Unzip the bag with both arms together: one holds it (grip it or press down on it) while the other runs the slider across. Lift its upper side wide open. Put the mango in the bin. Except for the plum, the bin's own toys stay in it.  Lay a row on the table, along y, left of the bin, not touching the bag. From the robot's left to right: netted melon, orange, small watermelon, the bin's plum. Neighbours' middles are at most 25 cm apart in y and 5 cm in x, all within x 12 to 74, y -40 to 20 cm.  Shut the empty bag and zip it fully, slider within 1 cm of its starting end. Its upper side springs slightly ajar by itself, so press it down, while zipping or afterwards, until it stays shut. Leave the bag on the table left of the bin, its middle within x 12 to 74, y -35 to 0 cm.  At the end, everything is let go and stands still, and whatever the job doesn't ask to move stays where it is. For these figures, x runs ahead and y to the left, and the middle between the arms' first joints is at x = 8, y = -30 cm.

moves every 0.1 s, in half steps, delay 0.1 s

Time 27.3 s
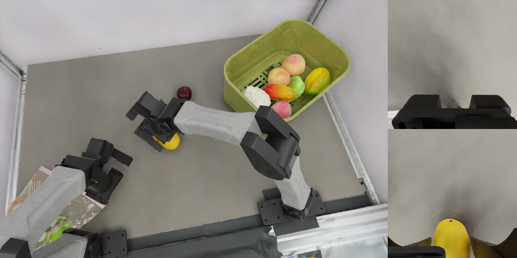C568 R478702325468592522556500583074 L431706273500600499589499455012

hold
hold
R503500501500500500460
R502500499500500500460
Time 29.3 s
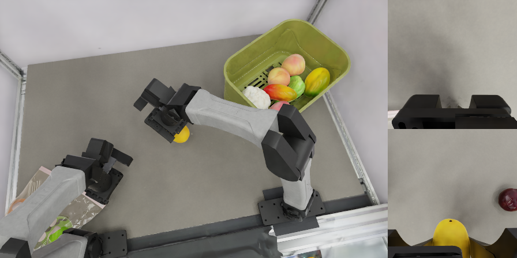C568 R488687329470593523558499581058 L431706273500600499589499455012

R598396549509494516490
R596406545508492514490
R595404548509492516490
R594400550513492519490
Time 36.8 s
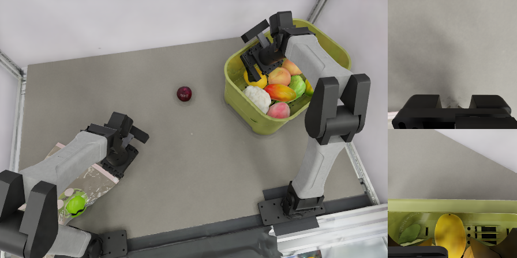C568 R559689381470589535576500565072 L440706294499600499586500449012

R474402466525476498500 L544496561501510497490
R465410454529468496500 L548496564500508500490
R463432451523470497500 L542498556500508500490
R459438446523466497500 L546498554
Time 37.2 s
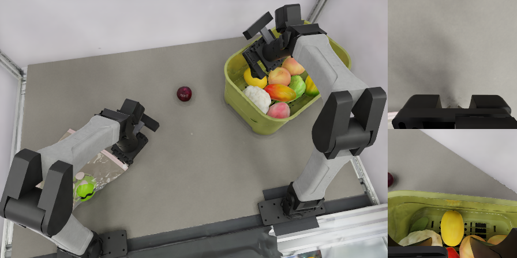C568 R557676377468585542570491571072 L447706304500600500583500445012

R457444442524464496500 L551498556
R461456445520468496500 L546500550
R456446445523466497500 L552500549500496500490
R456444441525462498500 L557498549498492501490
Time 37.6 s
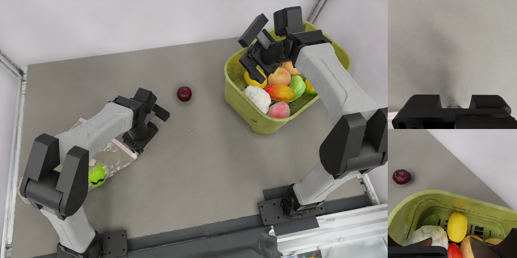C568 R552667371464580548558479579072 L454705314500600500582500443012

R462456444521468497500 L552500545500492500490
R457452442523464498500 L558502542500488500490
R456454439523462498500 L563500540498480501490
R459466442518466496500 L557504536500482500490
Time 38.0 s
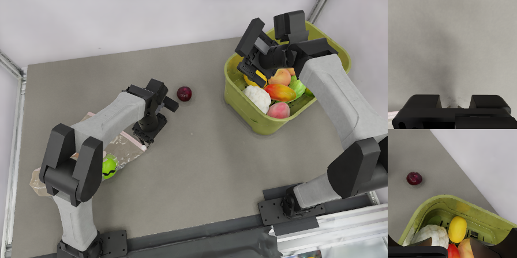C568 R548660366460576551547469583072 L461705321499600500584500446012

R456462439521462497500 L566504530500472500490
R454462431524460496500 L573502527498462501490
R463472440519466498500 L562504523500466500490
R458468435521464497500 L559506515500460500490
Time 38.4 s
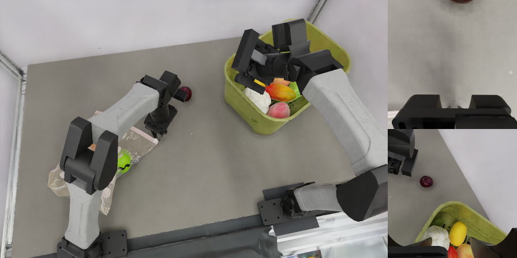C568 R542653357452571552530457585072 L472705327500600500591500459012

R453472429523460497500 L556504508497452499490
R444476413526452495500 L558506507497444499490
R443472411529450496500 L558506503498440501490
R445478410531450495500 L554508494496438500490
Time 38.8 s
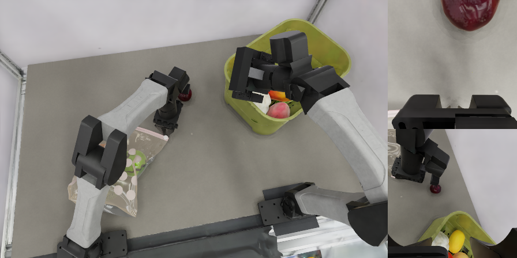C568 R535647348444565551513445583072 L479705329500600501598500480012

R444486409530450493500 L548508490497438499490
R447496405527452492500 L542508486498438501490
R451502408527452492500 L537508484496438502490
R469506435519468494500 L528508483496454502490
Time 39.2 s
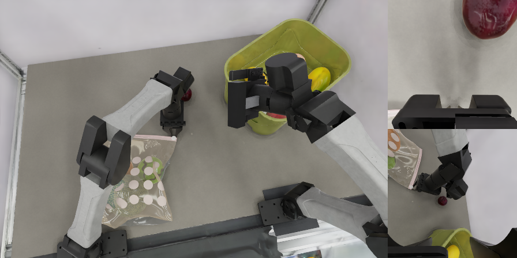C568 R526644334432558545491433574072 L485705328500600501600500509012

R472508436519468494500 L523508483496454502490
R467510429523466492500 L522506480496452502490
R475512439518472492500 L519504483496462502490
R474510437521470493500 L516498486500474500490
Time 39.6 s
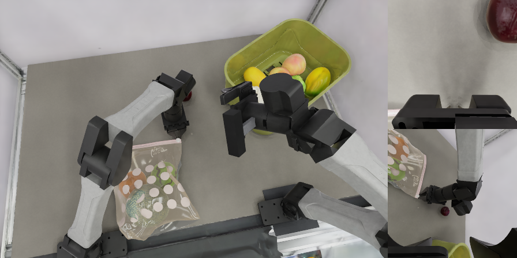C568 R521643326427556539479427565072 L487706327499600499596502527012

R472512431524468494500 L512498488499486498490
R481516441517474495500 L512498488499492498490
R482514438520472496500 L510496489
R476514432524468494500 L510496489
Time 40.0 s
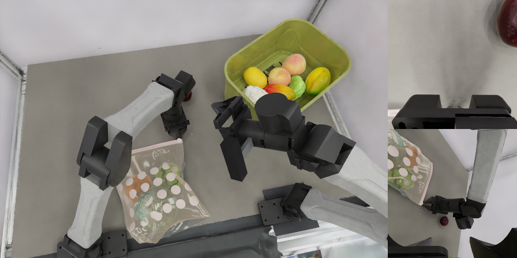C568 R515643317422553533468421552072 L488706326498600499594502534012

R481518441519474494500 L510496489
R482518440522472495500 L509498490
R480520435524470496500 L506498493
R486522443520474496500 L501498497
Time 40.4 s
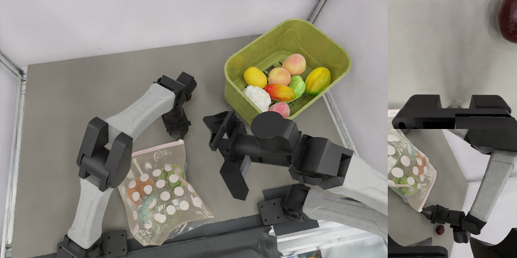C568 R510644306418551525459416537072 L489706325499600499593501536012

R484522444520474496500
R478526435523472497500
R482526440520474496500
R476534445518478496500
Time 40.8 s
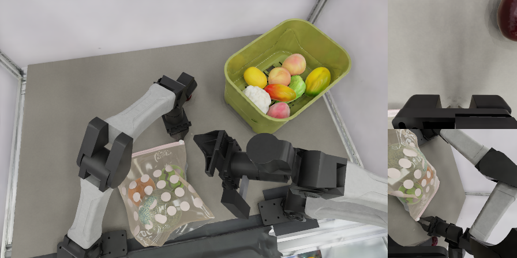C568 R505645297415549517455414523072 L489706325499600499593501536012

R464536448516482497500
R454546440517480495500
R473548459511486491500
R470554472509494492500
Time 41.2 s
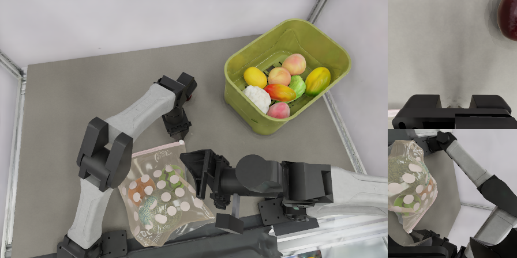C568 R497648288413548510453412510072 L489706325499600499593501536012

R457550473507498495500
R443562464504496494500
R466562473502498490500
R468564477500500491500
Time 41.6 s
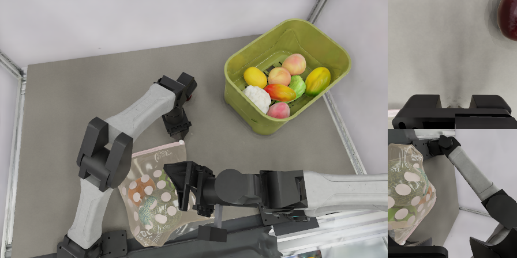C568 R488651284412546510454411505072 L489706325499600499593501536012

R460562474499502494500
R459566472497500493500
R474578476497500493500
R488570483
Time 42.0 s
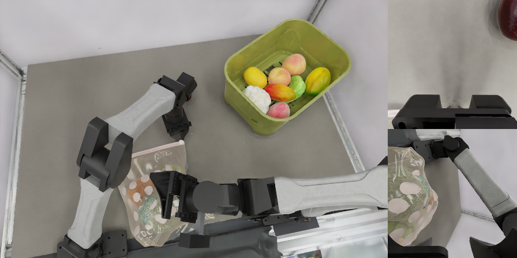C568 R478659281412547511453412504072 L489706325499600499593501535012

R500568485498500495500
R513572485498500490500
R520562485497500493500
R522554486498500495500
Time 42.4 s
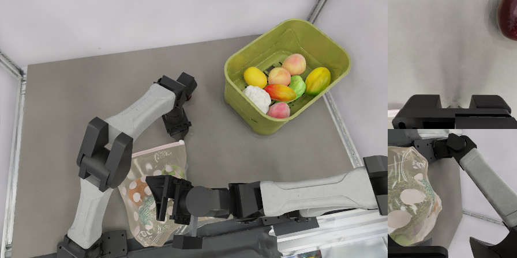C568 R477666281412547511453412505072 L489706325499600499594501535012

R520548487497500493500
R520546487497500493500
R520542487498498495500
R524542485498498495500
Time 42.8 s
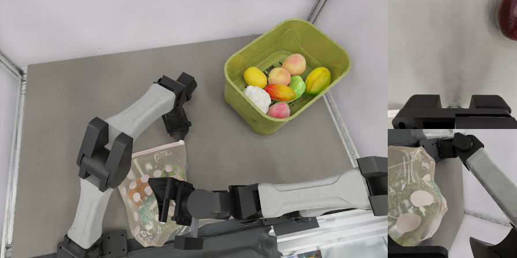C568 R477669280412547512453412505072 L489706325499600499594501535012

R526546484497498493500
R528550485497498493500
R527550486496498491500
R526550484497496488500
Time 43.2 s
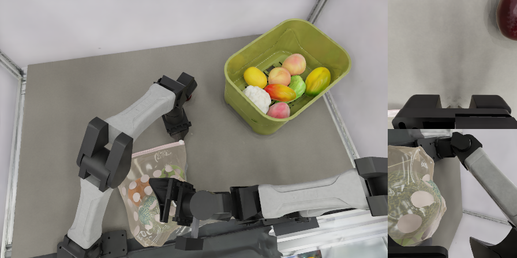C568 R478669280411544513457410505072 L489706325499600499594501535012

R526550484496496486500
R526550484496496486500
R526550484496496486500
R526550484496496486500
R524548485496496486500
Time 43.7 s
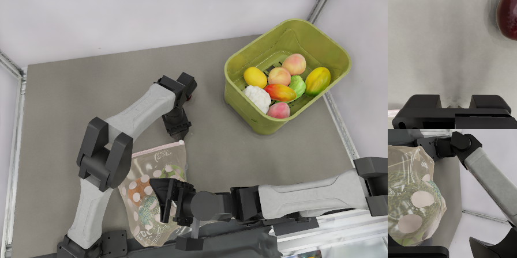C568 R478669280411543513457410504071 L489706325499600499594501535012

R525548487496496486500
R524548485494496487500
R524548485494496487500 L492498497
R524548485494496487500 L480498494
R524548485494496487500 L457500482
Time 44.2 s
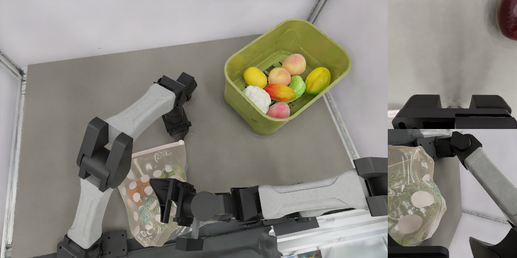C568 R478669280411543514457410504071 L489706325499600500594501535012

R522548486494496485500 L434500474
R523548488495496485500 L416504467
R523548488495496485500 L410504465
R524548490495496485500 L433504473
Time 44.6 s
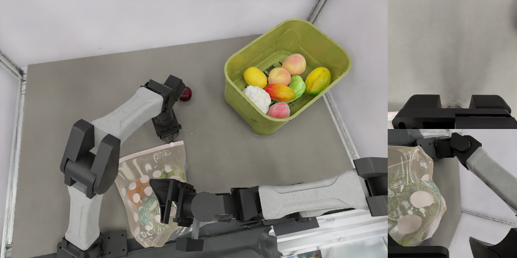C568 R478669280411543513457410504071 L478706321499600500593500536012

R524548490495496485500 L435504472
R524548490495496485500 L430504470
R524548490496496486500 L438504473
R524548490496496486500 L432504471
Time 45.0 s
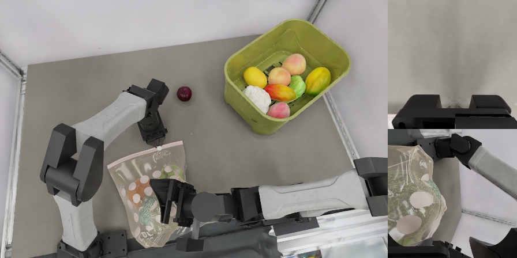C568 R478669280411543513457410504071 L469705318499600500593501537012

R524548490495496485500 L428504471498506501490
R524548490495496485500 L440504474497506499490
R524548490496496486500 L433504473496506500490
R524548490496496486500 L428506471497506499490
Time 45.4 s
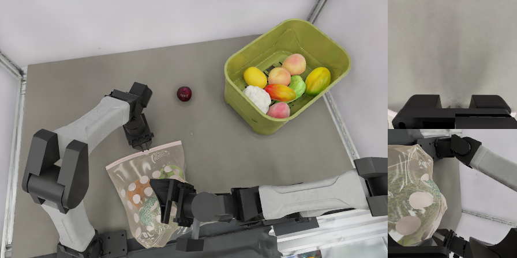C568 R478669280411543513457410504071 L460705314499600499593501537012

R524548490496496486500 L439506475
R524548490496496486500 L434506474
R524548490495496485500 L429508472
R524548490495496485500 L439508476
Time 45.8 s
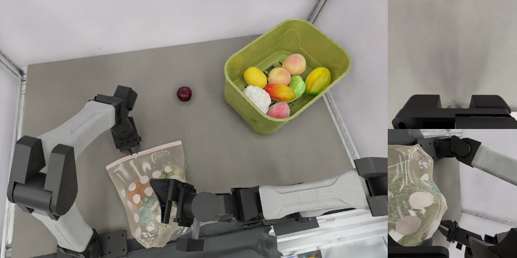C568 R478669280411543514457410504071 L448705310499600499593501537012

R522548490496496486500 L438508477
R519544489494496487500 L441510480
R519546489496496486500 L438510477
R519546489496496486500 L458510484
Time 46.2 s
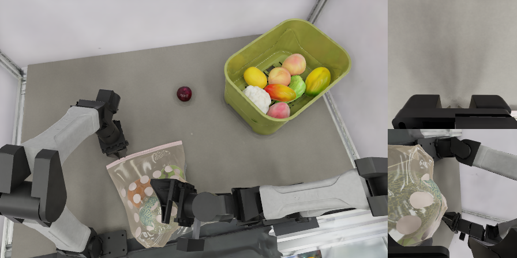C568 R478669280411543514457410504070 L440705307500600498593501536012

R519546489496496486500 L464510487
R519546489496496486500 L467510489
R519546489496496486500 L466510487
R519546489496496486500 L471510489
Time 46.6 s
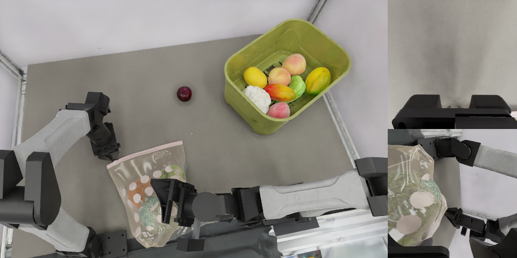C568 R478669280411543514457410504070 L435705305500600498593501536012

R519546489496496486500 L474510490
R519546489496496486500 L475510489
R519546489496496486500 L475510489
R519546489496496486500 L475510489
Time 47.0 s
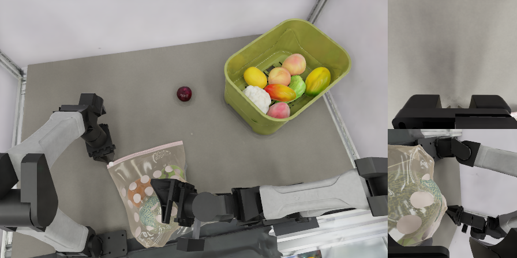C568 R478669280411543514457410504070 L432705304500600498594501535012

R519544489496496486500 L478510490
R519546489494496487500 L483510492
R519546489496496486500 L489510494
R519546489496496486500 L491510495
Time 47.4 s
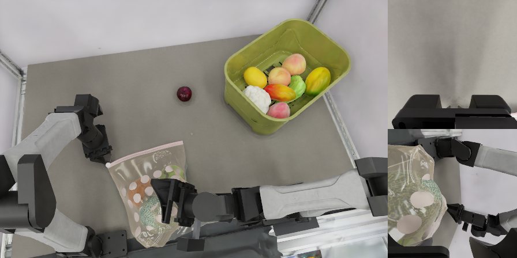C568 R478669280411543514457410504070 L430705304500600499594500535012

R519544489496496486500 L493510494
R519546489496496486500 L493510494
R519544489496496486500 L493510494
R519544489496496486500 L493508494
R519544489494496487500 L495506493
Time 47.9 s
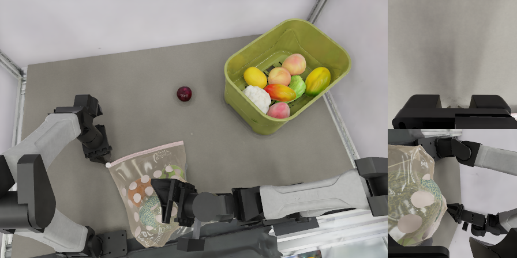C568 R479669280411543514457410504070 L430705304501600499594500535012

R517544490494496487500 L496504495
R517544488494496487500 L497504497
R517544488494496487500 L497504497
R517544488494496487500 L497502497
R517544490494496487500 L497502497
R517544490494496487500 L498502496
R517544488494496487500 L497502499
R517544488494496487500 L499502498
R517544488494496487500 L499502498
R517544488494496487500
R517544488494496487500
R517544488494496487500
R517544490494496487500
R517544488494496487500
R517544488494496487500
R517542488494496487500
R517544488494496487500
R509526492494496487500 L495498509501500502524
R500508496494496487500 L491492519501500502524
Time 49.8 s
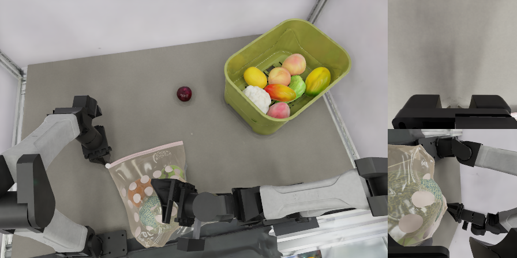C568 R479669280411543514457410504070 L429705303502600499594499535013

R491476508495496493500 L486464528501500502522
R481448521496496502500 L488432538
R487440541498494516500 L478420529507498486500
R492428556501494532500 L467424515510496478500
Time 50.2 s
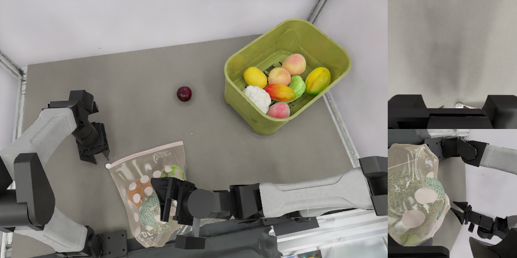C568 R479670282414550512450413505070 L425700305498600496594503534037

R499420562505492541500 L460426498509496472500
R505444535506490528500 L483438505514500476500
R512462532507488521500 L483436512522502475500
R518464540509486525500 L479432503520502471500
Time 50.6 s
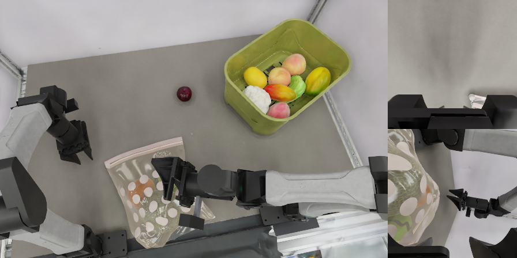C568 R479663292408537513464407506070 L416693302504600494593498537036

R528458560511488530500 L463424495521498469500
R522462540511488526500 L474436505524500474500
R526478530511484515500 L475436507528502475500
R533488529511484506500 L472430501529502472500
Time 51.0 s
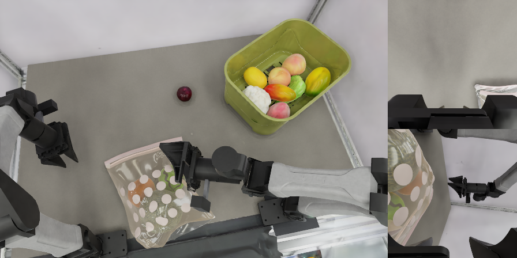C568 R483663302404527512474404504070 L408685297516599497591486539036

R545492542515486504500 L459422496531498471500
R532484528516486506500 L470434507532500477500
R529500522512484501500 L493452518528502485500
R528514523508484499500 L510468524522504490500
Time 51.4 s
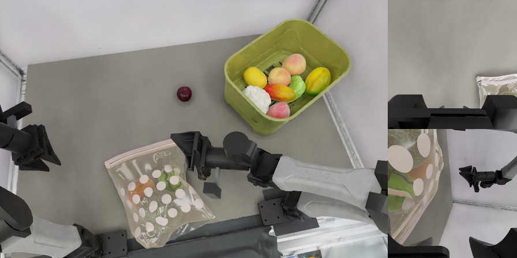C568 R490666310405528511472404502070 L400678294525597504588475540036

R533530531507484497500 L516470521518502492500
R521522517505486498500 L513472520516498493500
R515532515503486497500 L513472520515498494500
R513534520502486499500 L513472520515496495500
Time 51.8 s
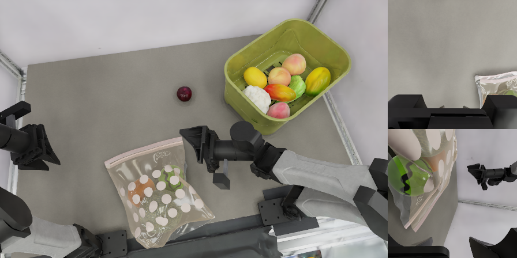C568 R495673315406532508468405503070 L401678294527596505589473537036

R517548530501488497500 L510476517514496496500
R514548522501488497500 L507484512509498496500
R506536515504488500500 L505492507
R503524512505490502500
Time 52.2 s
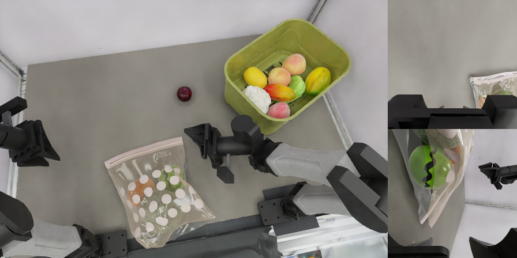C568 R498684320407537504463407506070 L402675296529595512588469536036

R501516513505492502500
R498512510506494504500
R494506507509494505500
R495504504509496505500
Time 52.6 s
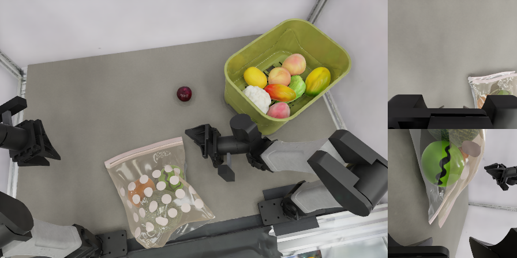C568 R498689321407538502462407506070 L403674297529595512588468536036

R495504504506496504500
R493502505506498504500
R493502505506498504500
R493502505506498504500
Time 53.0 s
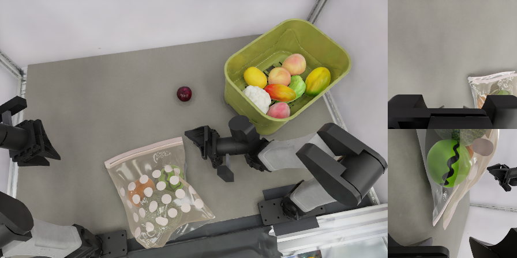C568 R498692321407538501462408506070 L403674297529595512588468536036

R495498504506498504500
R495492504506498504500
R495486504507498506500
R495484504509498505500
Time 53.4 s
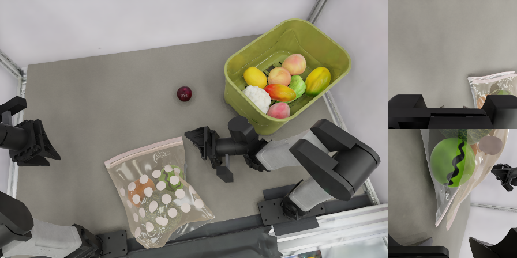C568 R498693322407538501462407506070 L403674297529595512588468536036

R495486504506498504500
R495486504506498504500
R495486504506498504500
R495488504506498504500
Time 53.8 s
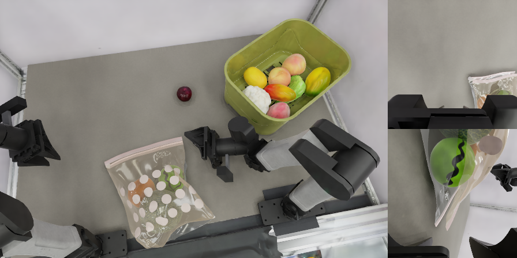C568 R498693322407537501463407505070 L403674296529595512588468536036

R497490503
R497492503
R499494503
R499496503
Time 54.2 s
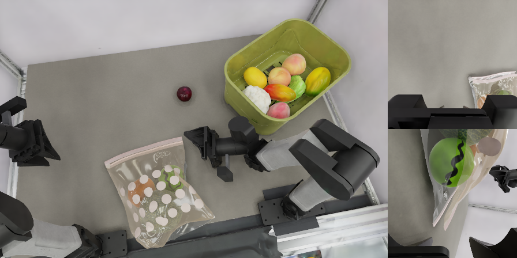C568 R498692322407536501464407503070 L402674296529595512588469536036

R500496504
R500496504
R499496503
R499496503
R499496503
R499498503
R499496503
hold
hold
R499498503
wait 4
R485498500
R471498498
R457500493
R449512483496500495500
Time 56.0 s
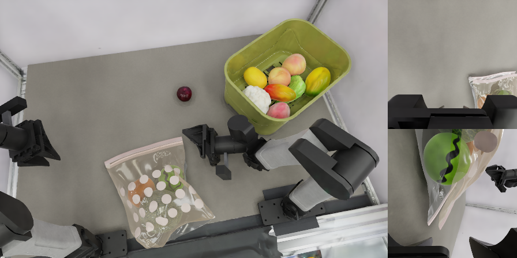C568 R494689323406534502466406499070 L402675296529595512588469536036

R447518480493502494500
R449516483493504494500
R459498487496506500500
R470478491495506504500
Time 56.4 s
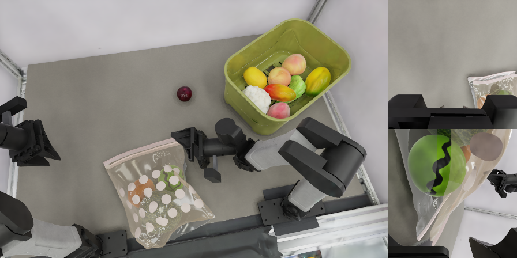C568 R486689320406534500466406499070 L402675296529595512588469536036

R484458494495504509500
R490440493495502513500
R495416489497496519500
R498408486497492523500
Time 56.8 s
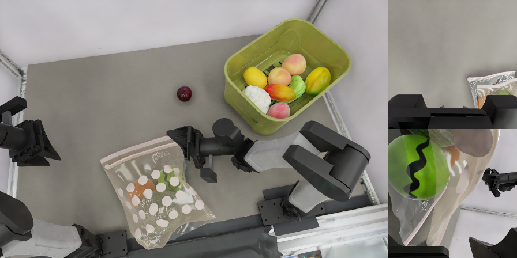C568 R484681320404528501472404500070 L402675296529595512588469536036

R501396473495484524500
R505386463493478525500
R509376457494474520500
R510374448493472514500
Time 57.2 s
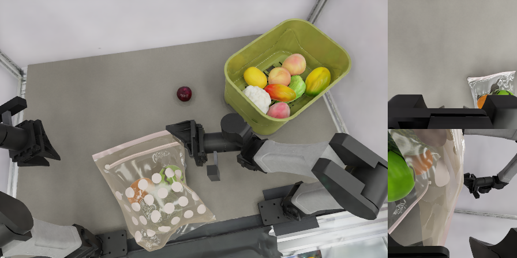C568 R485666317402517495483402499070 L402675296529595512588469536036

R516378438495472509500
R520376432499472507500
R524382426501478506500
R526386421502486505500
